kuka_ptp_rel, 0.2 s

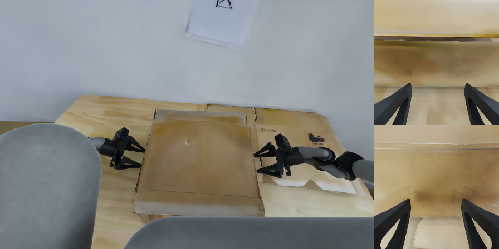R joints -24 61 -54 -77 33 -36 -59, 413 -193 74, 4 89 -45, 100 -5 0, 60. L joints -5 49 -15 -76 22 -29 -87, 435 219 69, -7 -90 -43, -100 8 1, 60. Torso joints 661. Base. Camera 66 62 632, 69 -1 -72, 0 -100 1

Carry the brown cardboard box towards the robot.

R: PTP_REL {A1 0.00, A2 0.19, A3 0.00, A4 0.00, A5 0.23, A6 -0.14, A7 -0.01}
R: GRIP(60.1)
L: PTP_REL {A1 -0.01, A2 0.04, A3 0.28, A4 0.12, A5 0.00, A6 0.00, A7 0.00}
L: GRIP(59.6)
